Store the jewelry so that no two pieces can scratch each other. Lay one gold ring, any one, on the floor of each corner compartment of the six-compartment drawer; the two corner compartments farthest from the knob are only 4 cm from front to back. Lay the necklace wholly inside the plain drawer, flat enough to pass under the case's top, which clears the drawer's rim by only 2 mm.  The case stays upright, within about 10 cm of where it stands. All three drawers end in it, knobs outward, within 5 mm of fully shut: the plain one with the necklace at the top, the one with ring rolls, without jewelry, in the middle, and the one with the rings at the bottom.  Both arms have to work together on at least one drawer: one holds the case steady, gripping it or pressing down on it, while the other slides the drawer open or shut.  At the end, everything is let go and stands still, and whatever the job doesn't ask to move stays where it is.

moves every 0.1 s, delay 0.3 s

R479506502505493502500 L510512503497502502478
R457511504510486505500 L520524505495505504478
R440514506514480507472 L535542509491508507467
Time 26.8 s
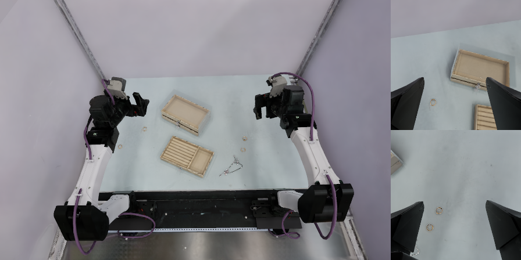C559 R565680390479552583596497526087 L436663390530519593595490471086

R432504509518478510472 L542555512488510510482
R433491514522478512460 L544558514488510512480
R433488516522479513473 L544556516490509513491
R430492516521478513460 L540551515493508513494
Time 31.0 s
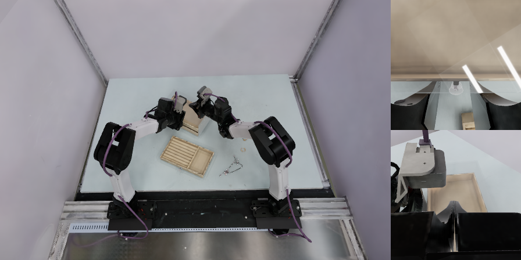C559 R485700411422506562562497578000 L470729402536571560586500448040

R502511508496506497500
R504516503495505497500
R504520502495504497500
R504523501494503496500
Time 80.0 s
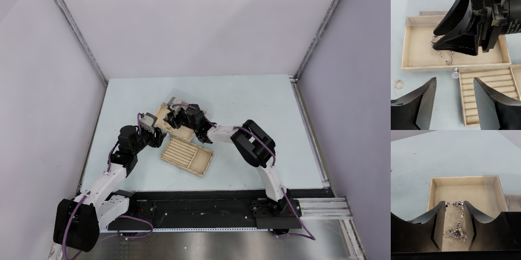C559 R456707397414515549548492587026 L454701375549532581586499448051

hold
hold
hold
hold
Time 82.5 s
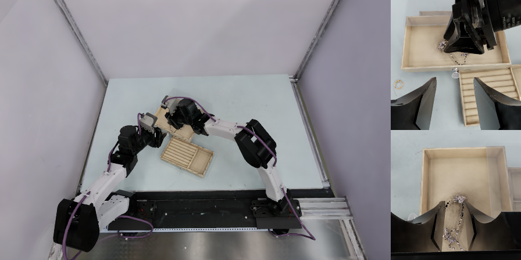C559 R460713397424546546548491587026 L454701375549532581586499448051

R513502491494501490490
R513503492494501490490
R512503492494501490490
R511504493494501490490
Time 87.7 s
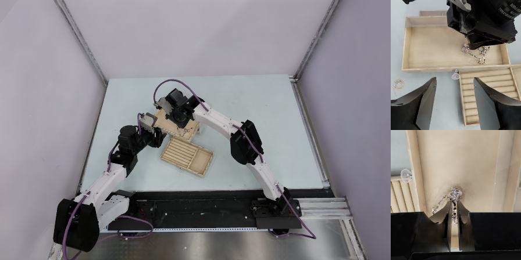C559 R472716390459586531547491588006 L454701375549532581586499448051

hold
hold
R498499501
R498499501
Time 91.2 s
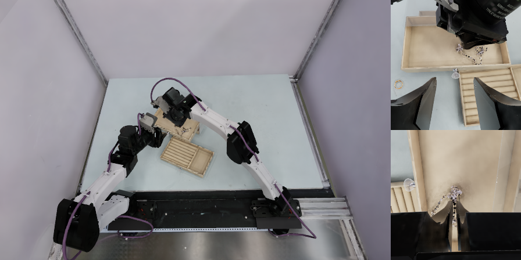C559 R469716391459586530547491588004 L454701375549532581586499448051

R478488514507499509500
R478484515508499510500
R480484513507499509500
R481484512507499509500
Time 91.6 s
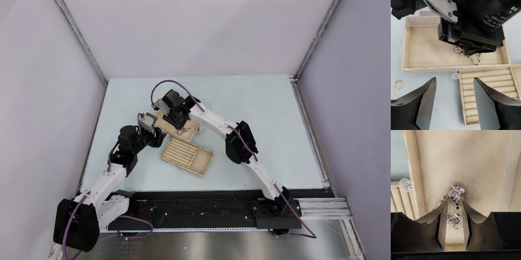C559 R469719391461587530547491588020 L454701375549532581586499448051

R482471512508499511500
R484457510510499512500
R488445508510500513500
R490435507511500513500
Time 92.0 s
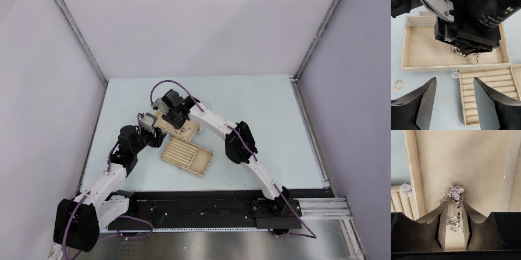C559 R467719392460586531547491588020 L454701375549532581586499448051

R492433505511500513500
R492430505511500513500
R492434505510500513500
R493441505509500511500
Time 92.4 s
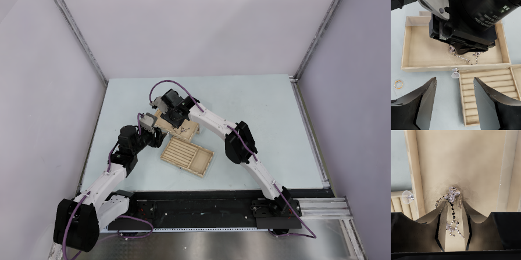C559 R466718393457584533547490588020 L454701375549532581586499448051

R494448504508500510500
R494450504508500510500
R495453503507500509500
R495453503507500509500
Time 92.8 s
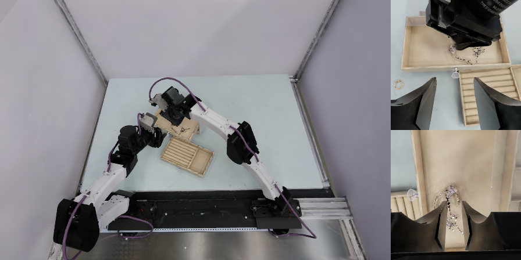C559 R465713394455582535547489587020 L454701375549532581586499448051

R496455503507500509500
R496460502506500508500
R497472502504500506500
R498490502502500503500
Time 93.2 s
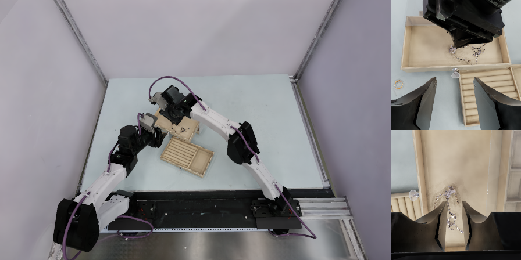C559 R465709394453580536548488587020 L454701375549532581586499448051

R499506501
R501515500498500498500
R501515499498500497500
R502516499497500497500
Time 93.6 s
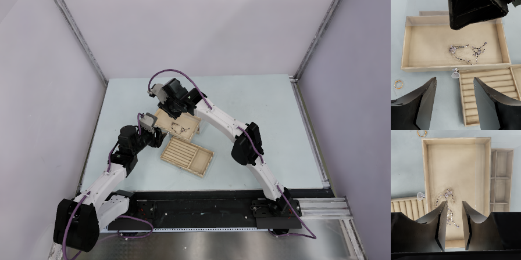C559 R463697395446573541548487587020 L454701375549532581586499448051

R502515499497500497500
R502514499498500497500
R502514499498500497500
R502513499498500497500
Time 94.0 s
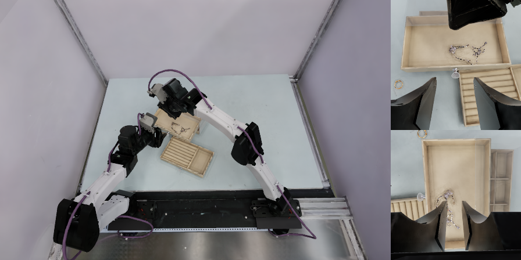C559 R463697395446573541548487587020 L454701375549532581586499448051

R501509500
R500506501
R501502500
R501499500
R501497500
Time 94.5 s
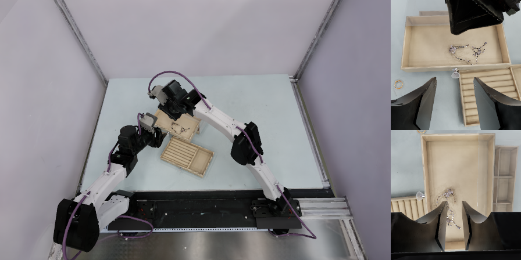C559 R463700395447575540548487587020 L454701375549532581586499448051

R501496500
R501497500
R500496500
R500496501
R500496501
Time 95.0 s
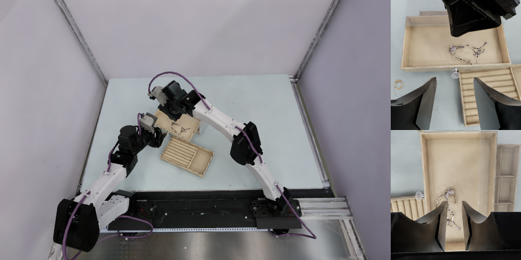C559 R464701395448576539548487587020 L454701375549532581586499448051

R499496501
R499495502
R506479498503501505500
R512463494504501508500
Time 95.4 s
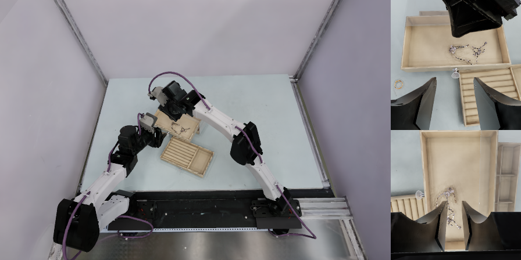C559 R464702394448576539548488587020 L454701375549532581586499448051

R519458495506501515500
R519447498509501523500
R520451503511501528500
R520459510511502530500
R519470511511501529500 L500504498499501502500
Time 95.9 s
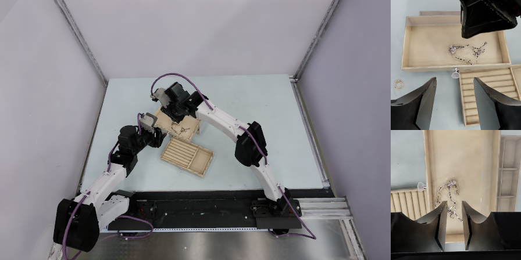C559 R468700391447576539547489587020 L454701375549532581586499448051

R518477508511500528500 L499507497499502503500
R518478505512499527500 L507503498498509510493
R519473503514498527500 L515499500496515517493
R519468503516498528500 L522491503496519520489
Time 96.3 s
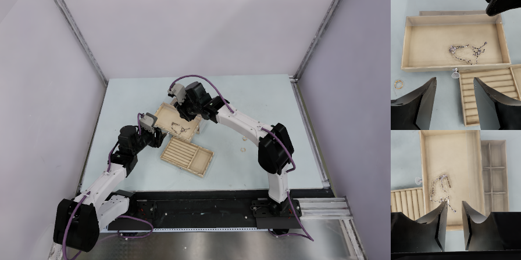C559 R478694391434561545552493585020 L454701375549532581585500448051

R521467502517497528500 L527481507498521520493
R522468501518497526500 L526481504498522519491
R523470500519497525500 L525486502497522520495
R524472498519496523500 L525500501493523520493
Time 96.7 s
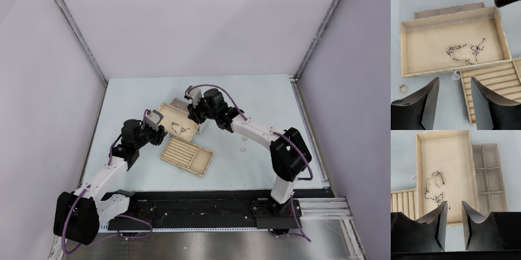C559 R486695391425544549554498584020 L457699377553540575579510439041

R526473496520496522500 L526512500490525521500
R527476495520496520500 L525528500486525522500
R528479494519496518500 L524537499483526522500
R524483493516497515500 L523538498483524520500
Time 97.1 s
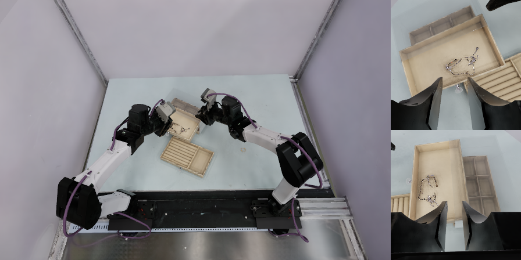C559 R495694392419524553555498584020 L465693381558550564563522425032

R522487494513497512500 L522535498484523518500
R516491494509498508500 L519526498487519514500
R512498494505498505500 L517519498489516511500
R508503495502499503500 L513511498492511506500
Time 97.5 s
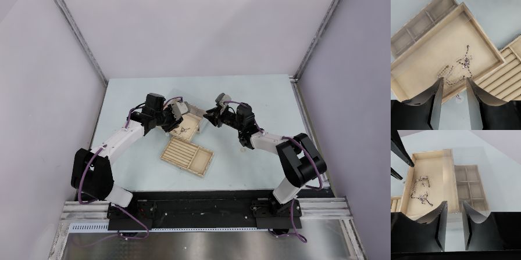C559 R504693392417505555555495583020 L474705385557572540538521410031

R505507494 L511505498494508503500
R505507495 L507502495495505501500
R504508496 L505499494496504500500
R504509496 L505499493496503500500
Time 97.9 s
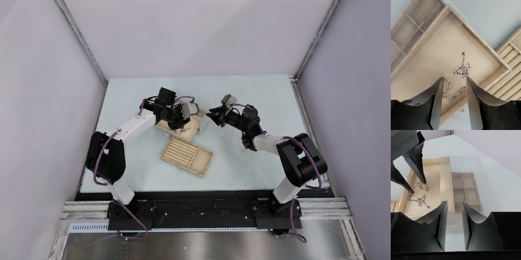C559 R506691392416499555555493583020 L478710388554579530527518405031

R504509496 L504498493496503500500
R504509496 L504498493496503500500
R504507497 L504499493496503500500
R503504498 L504500494496502499500
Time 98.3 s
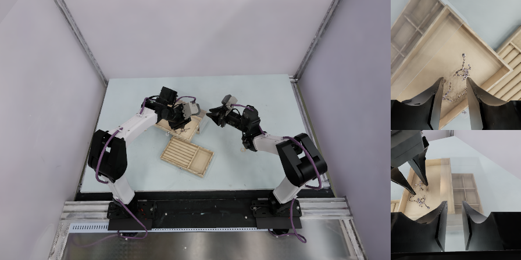C559 R506691392416498555555493583020 L478710388553579529525518405031

L503501494497502499500
L501501496
hold
hold
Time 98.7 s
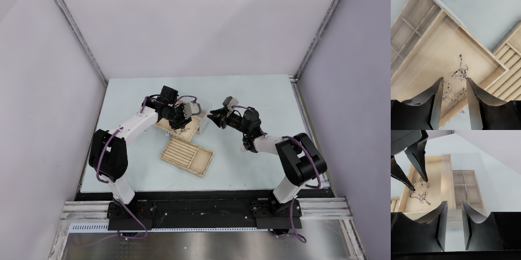C559 R508693391416499555554494584020 L479710387554580526523516404031

hold
hold
hold
hold
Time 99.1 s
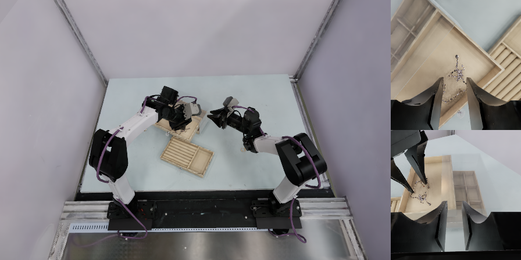C559 R508693391416498554554494584020 L480710386555580524522514404031

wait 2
L502506502500500501500
L505513502
L505520502498500502500
L505525502497500503500
L502526501496500503500
L500523501496500503500
L499517501497499502500
L499513502
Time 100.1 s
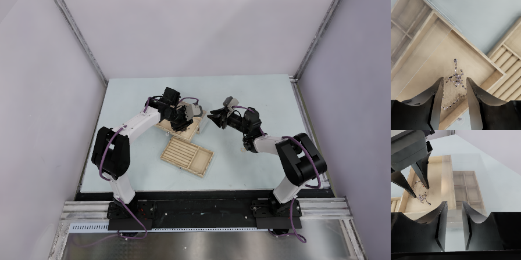C559 R508693391416498554554494584020 L481714386554581522521512403031

L499511502499499502500
L500511502
L500510501
L499507502
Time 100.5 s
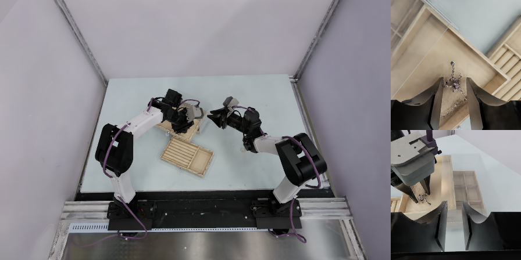C559 R508693391416498554554494584020 L481719386553583519521509403031

L499505501500499501469
L499505501500499501469
L499505501500499501481
L499505501500499501492
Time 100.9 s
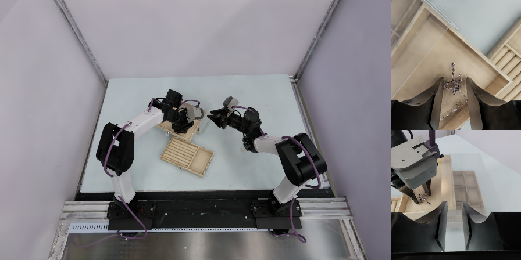C559 R508693391416499554554494584020 L481720386552583518521508403025

L499505501499500501493
L499505500499499501493
L499505500
L499505500
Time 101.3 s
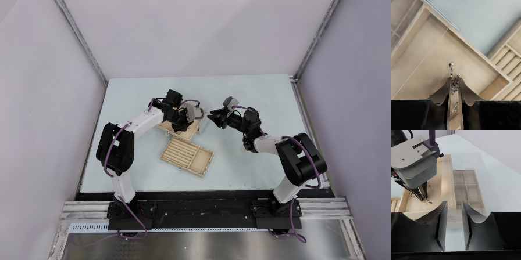C559 R508693391416499554554494584020 L481720387552583518521508403008

L499505500
L499505500
L499505500
L499504500
L499504500
L499504500
L499504500
L499504500
L499504500
L499504500
L499504500
L499498500501500500493
L499491499503500500493
L497484497503500499493
L496477496503500498493
L492469496502499498493
L489461495500498498493
L488453496499497497493
L487446500500497496493
L484444503500496495493
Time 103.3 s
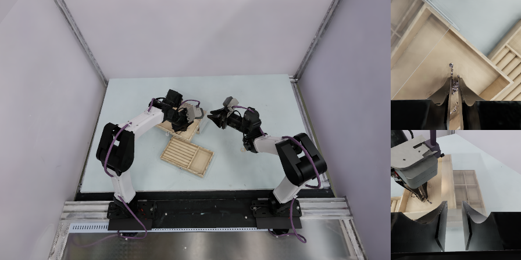C559 R508693391416499554554494584020 L481720386552584518522508403008

L481445502500496495493
L479446502499496494493
L477446503500496493493
L473447506500496493493
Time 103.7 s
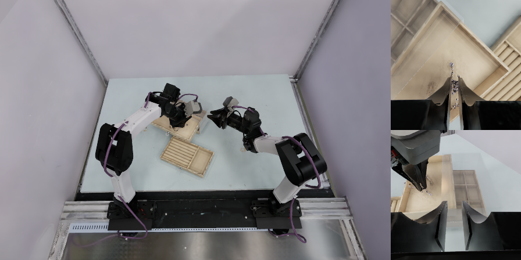C559 R508693391416499554554494584020 L478712389551584519525507403008

L470450509501496493493
L469454511502496492493
L469461512502496492493
L470471512501496493493
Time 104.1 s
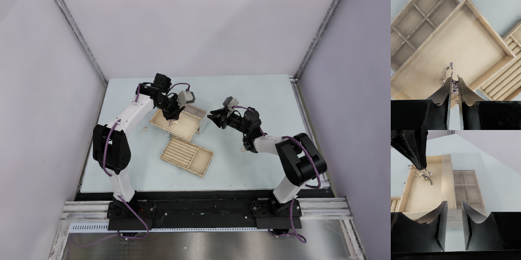C559 R508693391416499554554494584020 L472702394552582523532506405008

L472476512501496493493
L476480509501497494493
L479481506501497494493
L486480502502499495493
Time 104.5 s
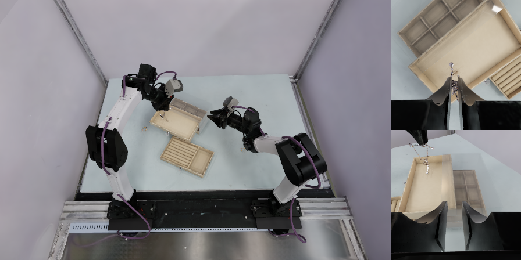C559 R508693391416499554554494584020 L462694401554579529539507408008

L491480499502500495493
L496481496502501496493
L498482495502502496493
L499482495502502496493
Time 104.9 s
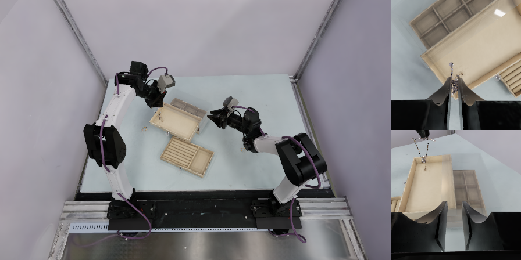C559 R508693391416499554554494584020 L455693405553578532545506411008

L498482495502502496493
L498482495502501496493
L498482495502501496493
L499483495502501497493
